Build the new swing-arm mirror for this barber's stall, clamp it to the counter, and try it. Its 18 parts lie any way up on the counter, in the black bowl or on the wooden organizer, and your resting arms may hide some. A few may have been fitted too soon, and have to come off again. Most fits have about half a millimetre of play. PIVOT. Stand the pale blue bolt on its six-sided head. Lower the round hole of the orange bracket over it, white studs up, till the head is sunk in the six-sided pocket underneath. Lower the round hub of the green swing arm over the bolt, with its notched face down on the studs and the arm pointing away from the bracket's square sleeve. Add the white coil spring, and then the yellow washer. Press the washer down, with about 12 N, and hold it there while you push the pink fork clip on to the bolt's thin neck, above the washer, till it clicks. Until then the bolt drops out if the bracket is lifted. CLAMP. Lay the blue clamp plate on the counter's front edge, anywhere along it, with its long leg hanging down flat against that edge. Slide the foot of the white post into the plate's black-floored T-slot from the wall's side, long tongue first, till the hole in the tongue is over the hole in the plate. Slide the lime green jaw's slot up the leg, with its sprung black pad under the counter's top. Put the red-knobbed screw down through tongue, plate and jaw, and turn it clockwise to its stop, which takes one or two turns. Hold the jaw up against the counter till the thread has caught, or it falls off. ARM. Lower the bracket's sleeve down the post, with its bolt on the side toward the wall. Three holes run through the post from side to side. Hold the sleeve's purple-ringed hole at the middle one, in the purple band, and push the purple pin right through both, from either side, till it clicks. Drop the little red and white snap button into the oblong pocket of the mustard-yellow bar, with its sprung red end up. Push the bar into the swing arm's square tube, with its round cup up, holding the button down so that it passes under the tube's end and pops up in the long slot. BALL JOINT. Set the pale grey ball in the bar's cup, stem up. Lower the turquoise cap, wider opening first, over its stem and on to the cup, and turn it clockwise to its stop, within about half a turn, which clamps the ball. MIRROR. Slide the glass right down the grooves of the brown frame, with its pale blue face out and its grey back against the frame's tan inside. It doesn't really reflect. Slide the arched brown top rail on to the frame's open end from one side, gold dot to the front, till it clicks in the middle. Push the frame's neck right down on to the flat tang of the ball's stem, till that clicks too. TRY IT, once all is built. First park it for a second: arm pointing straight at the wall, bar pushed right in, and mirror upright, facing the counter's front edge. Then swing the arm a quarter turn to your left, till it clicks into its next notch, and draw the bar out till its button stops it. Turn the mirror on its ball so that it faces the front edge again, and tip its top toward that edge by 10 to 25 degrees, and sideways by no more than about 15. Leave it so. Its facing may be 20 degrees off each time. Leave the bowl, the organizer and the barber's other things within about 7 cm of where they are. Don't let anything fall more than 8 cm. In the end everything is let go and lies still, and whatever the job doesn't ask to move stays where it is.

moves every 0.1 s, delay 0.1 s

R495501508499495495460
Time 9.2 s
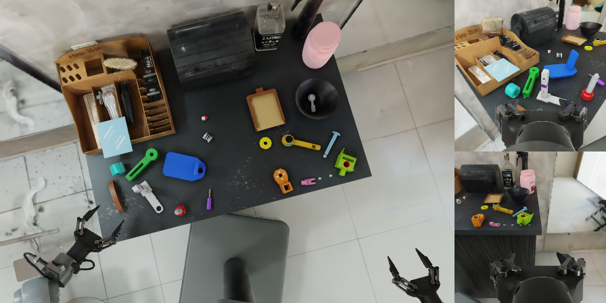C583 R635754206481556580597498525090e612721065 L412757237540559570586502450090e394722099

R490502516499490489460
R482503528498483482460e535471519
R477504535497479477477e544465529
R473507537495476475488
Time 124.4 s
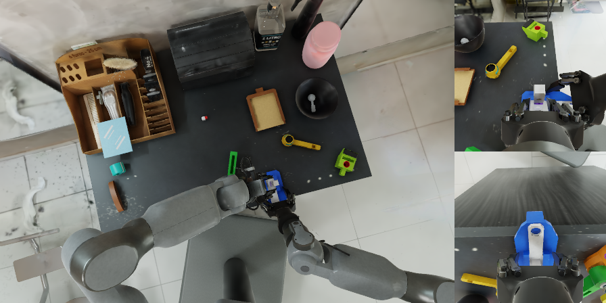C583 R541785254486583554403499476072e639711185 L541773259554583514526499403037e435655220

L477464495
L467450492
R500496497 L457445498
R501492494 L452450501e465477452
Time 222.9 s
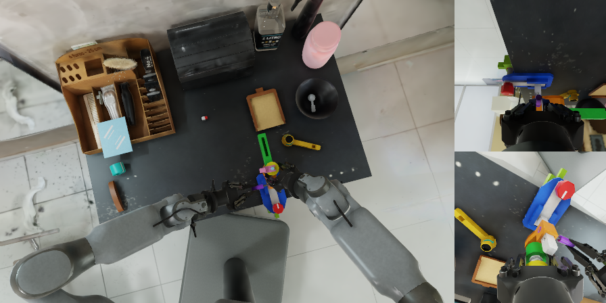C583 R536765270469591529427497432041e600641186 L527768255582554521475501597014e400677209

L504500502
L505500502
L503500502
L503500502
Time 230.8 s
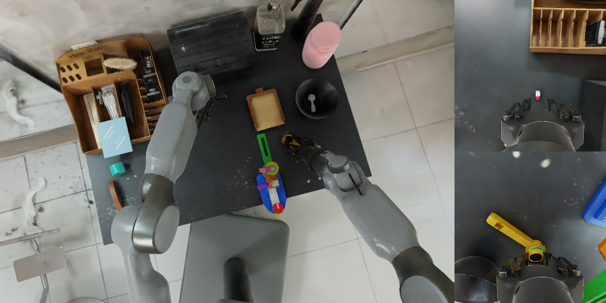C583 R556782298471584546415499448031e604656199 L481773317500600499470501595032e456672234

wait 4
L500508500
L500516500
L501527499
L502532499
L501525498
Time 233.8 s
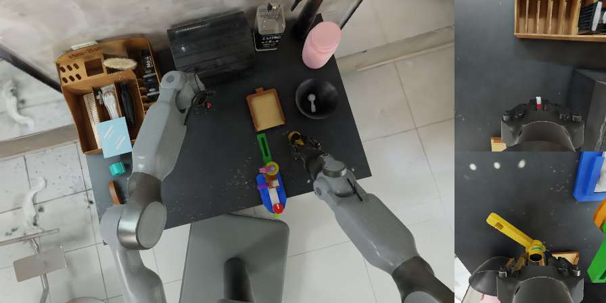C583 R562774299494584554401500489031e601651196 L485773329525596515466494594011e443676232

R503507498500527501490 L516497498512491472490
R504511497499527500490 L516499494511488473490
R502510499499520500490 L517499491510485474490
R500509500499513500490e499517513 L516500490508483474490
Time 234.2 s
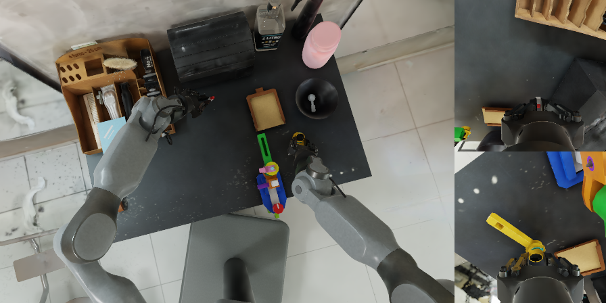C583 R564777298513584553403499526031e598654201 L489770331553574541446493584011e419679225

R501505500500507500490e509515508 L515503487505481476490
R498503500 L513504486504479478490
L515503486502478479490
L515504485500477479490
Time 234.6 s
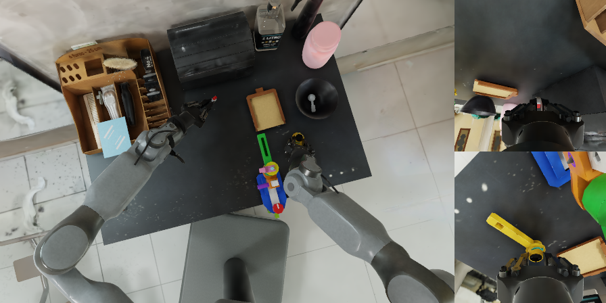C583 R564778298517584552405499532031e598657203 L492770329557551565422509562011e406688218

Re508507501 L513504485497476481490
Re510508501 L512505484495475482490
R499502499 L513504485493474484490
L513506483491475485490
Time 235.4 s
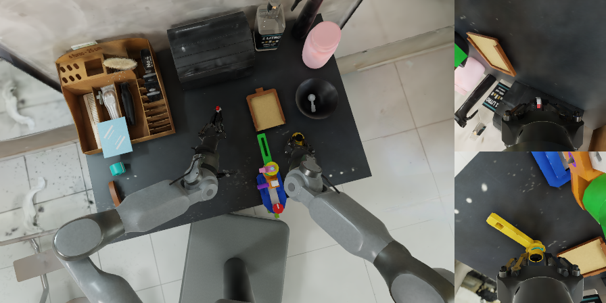C583 R564778298517584552405499532031e601659203 L497772320515553584416551483011e412698225

Re509508501 L510503485482477489490
L508503486481477490490
L507502487480478490490
L505503487478478491490e522508511
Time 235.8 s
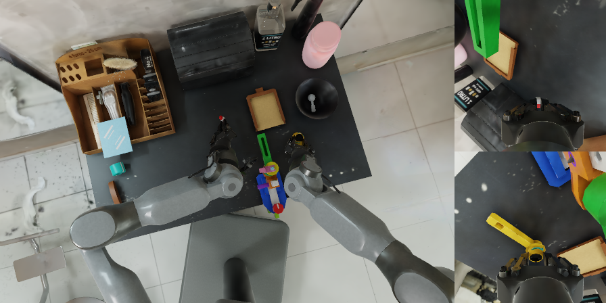C583 R565778298517584552405499532031e602661204 L499775312499574567436551442011e421701230

L504504485477480491490e522507510
L505506483476481491490
L503506481475481492490
L504505480474482492490
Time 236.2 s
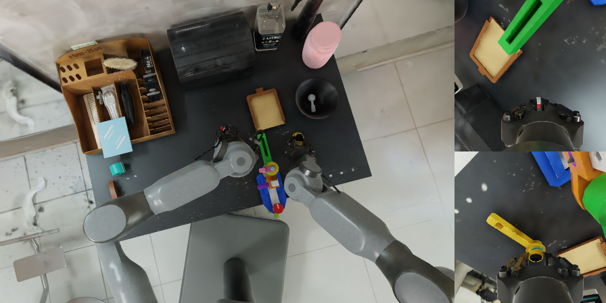C583 R565778298517584552405499532031e603661204 L501777304495593535462530413011e429701234

Re505505500 L501509474474484492490e515492505
Re506505500 L499513468475486493490e510491503
L495510476485492497490
L496508483493496499490
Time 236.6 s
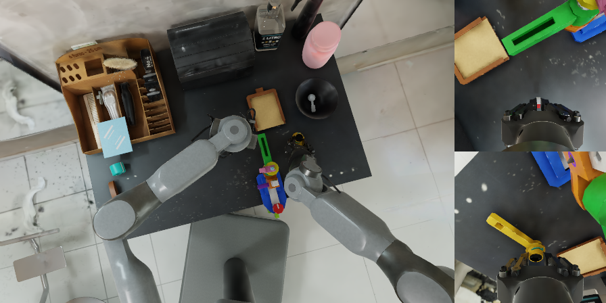C583 R564778298517584552405499532031e604662204 L502781292500600503480503402011e434700236

L499506488497499500490
L500503494e500493500
L500501498e501492500
hold
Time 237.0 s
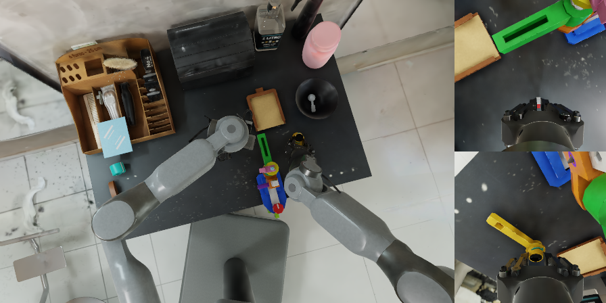C583 R565778298517584552405499532031e604662204 L501782289501600500482500402011e433699235

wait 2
R500502500
R500504500500499500490
R500505500
R500504500
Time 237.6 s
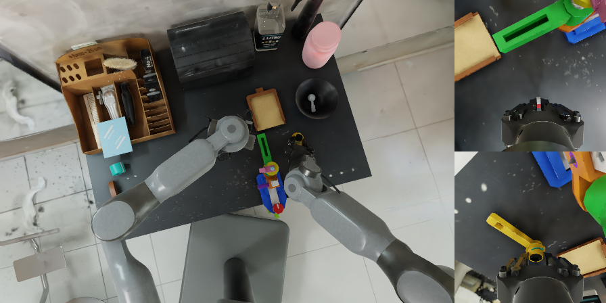C583 R564779298516584552405499531031e604663204 L501782289500600500481500402011e433698235

R501505500
R501505501
R501505501
R501504501
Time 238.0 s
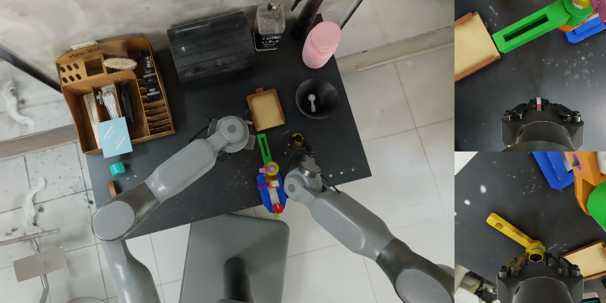C583 R564781298516584552405499531031e604663204 L501783289500600500481500402011e433698235

R501503501
R500502501
R500502501
R500503501e503506502
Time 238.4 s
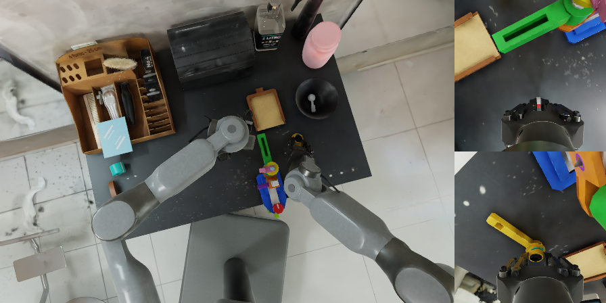C583 R565782298516584552405499531031e604664205 L501783289500600500481500402011e433698235

R500504501e504507502
R500500500
R500500500
hold
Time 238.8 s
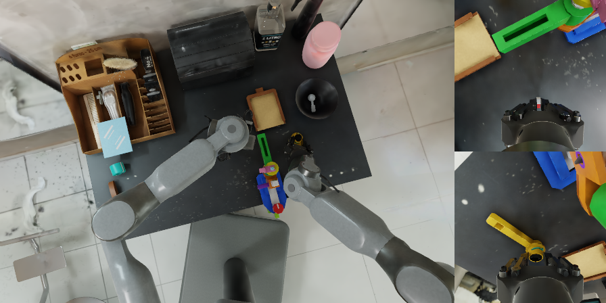C583 R564782299516584552405499531031e605665205 L501783289500600500481500402011e433698235

hold
L500502500500500499490
L500504500
L500506499499500498490
L500506499e499489499
L499504500e500483499
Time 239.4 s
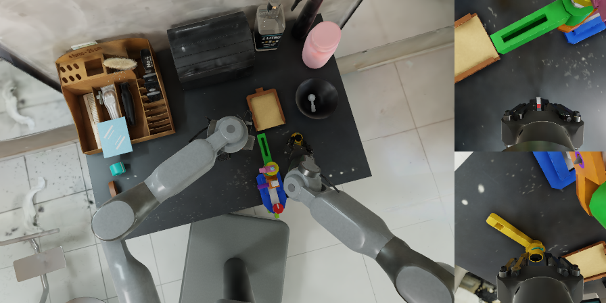C583 R564782299516584552405499531031e605665205 L502785288504600499481499402011e433698235

L496502503
L498503502
L498503501e502488499
L499503500e503485499
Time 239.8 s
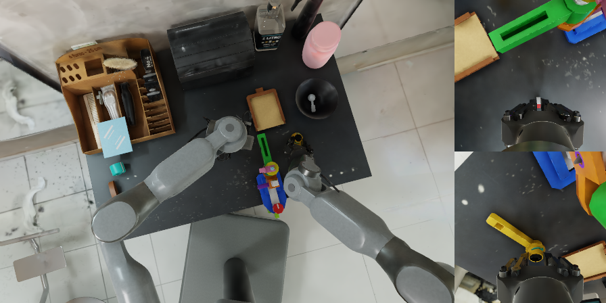C583 R564782299516584552405499531031e605665205 L502786288503600499481500402011e434694235

L497501502
L498502501
L498503501
L498503501e504487499
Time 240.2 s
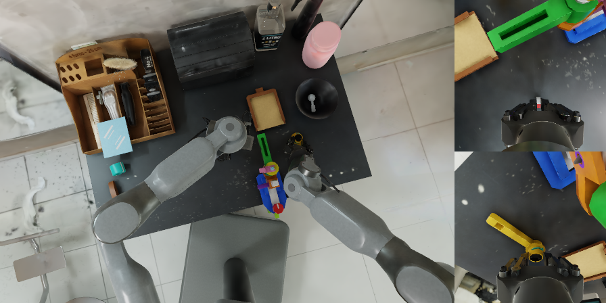C583 R564782299516584552405499531031e605665205 L502786289503600499481500402011e435691235

L500500500
L500500500500500500490
hold
hold
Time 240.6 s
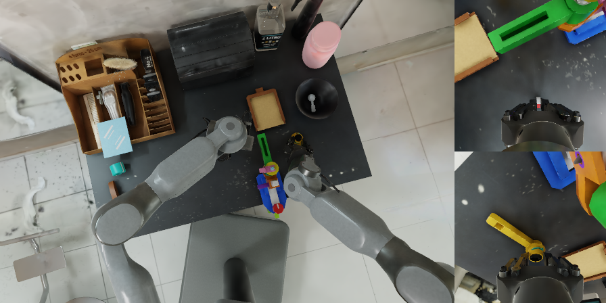C583 R564782299516584552405499531031e605665205 L502786289503600499481500402011e436689235

hold
Le497506500
hold
Le503491499
R500500500500500500520 L499500499500500500520e504489499
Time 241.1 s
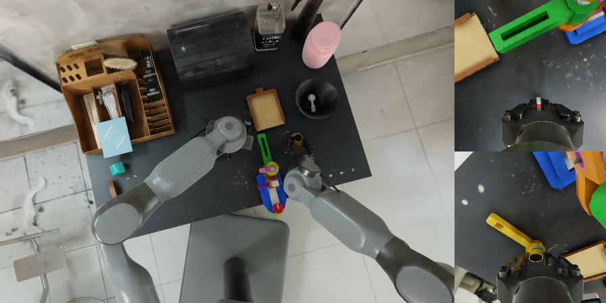C583 R564782299516584552405499531031e605665205 L503786289505600499482500402011e435689235

R500500500500500500520 L498500501500500501520
R500500501500500500516 L500500500500500500516
L500500501500500500505
hold
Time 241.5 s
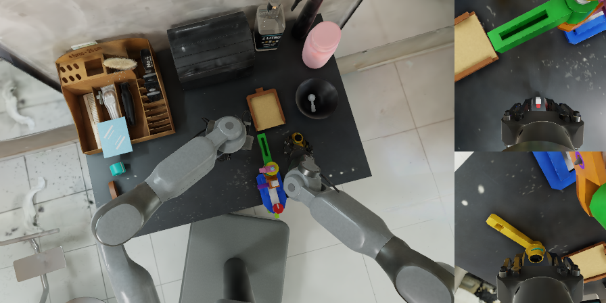C583 R564782299516584552405499531050e605665205 L502786289504600499481500402029e436687235

hold
hold
hold
hold
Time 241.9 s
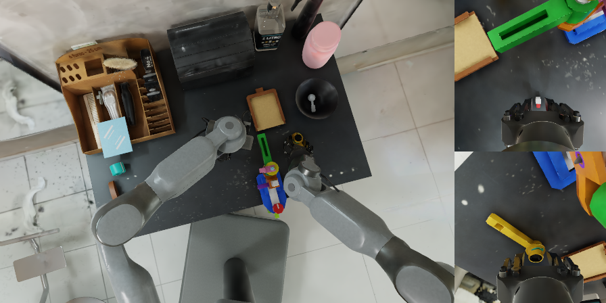C583 R564782299516584552405499531050e605665205 L502786289504600499481500402029e436687234

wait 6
R499495497 L500491500
R498491494 L500482500
R497483489501497500500 L494477501498500489500
R497476486502494501500 L488478502496500479500e456497483
R502481491505482503500 L478488505495498474500e447509478
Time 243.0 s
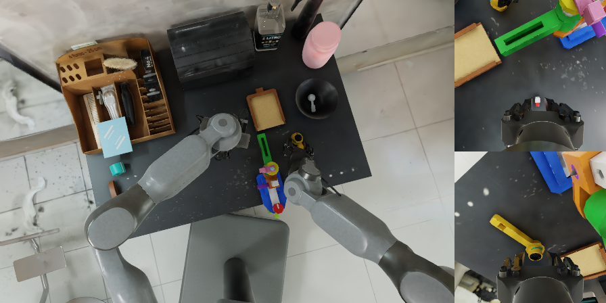C583 R563777295514584553404499527050e609663200 L500778289519598496480499402029e428687231

R508489497508472504500 L481495504495499472500
R519498496507471504512 L480502503494498471500
R519500496507471505512 L480503503494498471500
R519500499507472505508e543521466 L482504503494498470500
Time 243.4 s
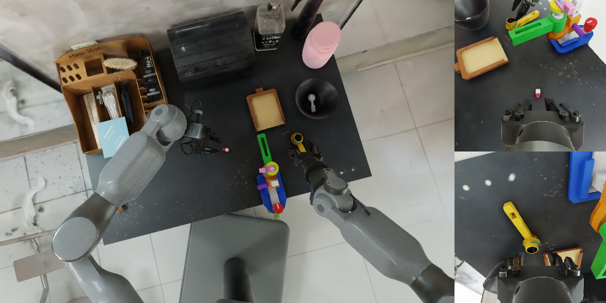C583 R563773295482577562402493480060e624664188 L494776290558581489480500402029e411696224

R520501499507472505500 L482506504494498470500
R519501502507472505500 L487510503495499479500
R520504502507473504500 L493510503496499486500
R519504503507473504500 L499504502498499493500
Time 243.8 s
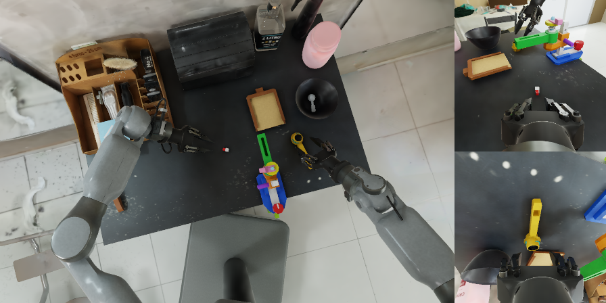C583 R567772294450568554421492439061e633672182 L490778291581556484481500402029e406707221

R517506503507472504500 L498504501e502496501
R517508504508471503500 Le501491502
R513509504508470503500
R508509506505478502500
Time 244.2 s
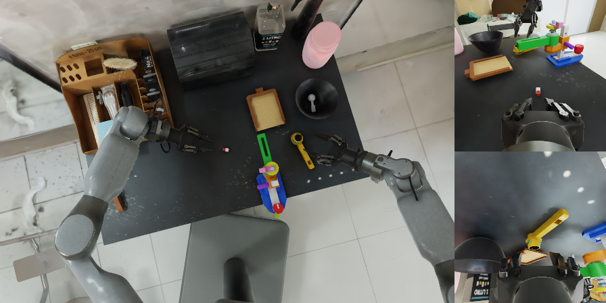C583 R572772294425558533457496410061e632681189 L490779291582555485482500402029e407708221

R504511507503486500500
R499507504502493500500
R499504503
hold
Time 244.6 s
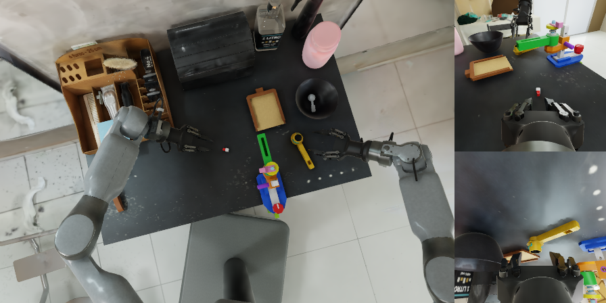C583 R573775295422557526468499405061e628688197 L490779291582555485482500402029e407708221

hold
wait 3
R494504502
R489508503500499500500
R480514505
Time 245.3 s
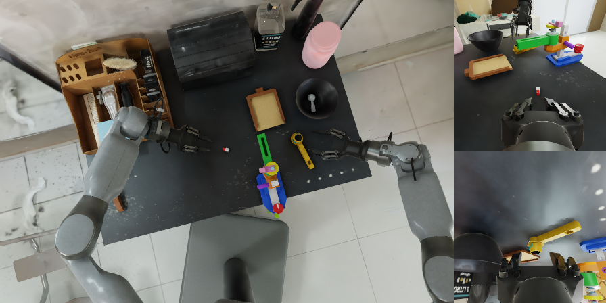C583 R571776296422557526469499405061e627689198 L490779291582555485482499402029e407708221

R475518507
R479514504
R487509502
R495504502
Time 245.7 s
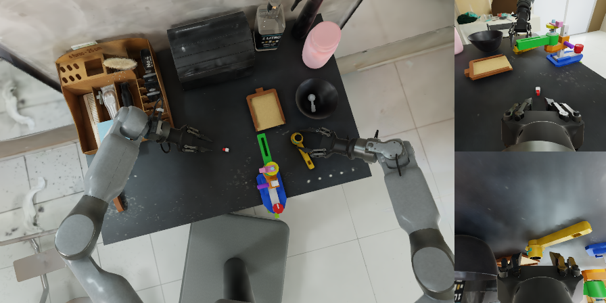C583 R563781298422557525469499405061e624691202 L490779291582555485482500402029e407707221

R498502501
R500500500500500501463
R500500500500500501463
R501501500499500500473
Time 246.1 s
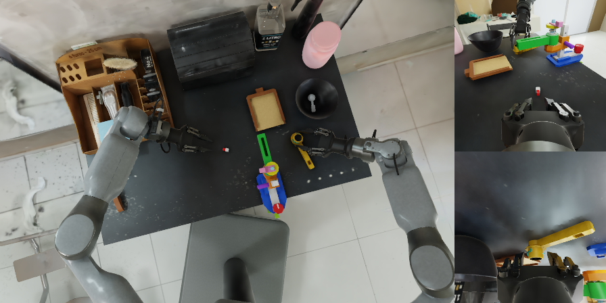C583 R563782299421556525469499405037e623692202 L490779291582555485482500402029e407707221

R501500500499500500488
R500500500500500500488
R499500499500500500488
hold
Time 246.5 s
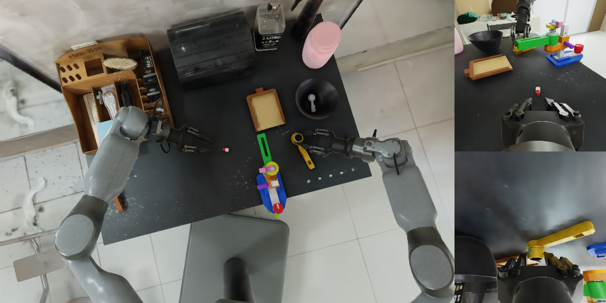C583 R563782299421556525469499405037e623692202 L490779291582555485482500402029e407707221

hold
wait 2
L506504498
L513508497
L521514494
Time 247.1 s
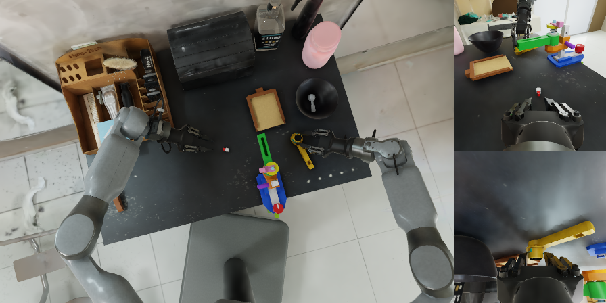C583 R563782299421556525469499405037e623692202 L492780291582555486482500402029e408708222

L526519493
L520516493
L511511495
L503505498e504496503
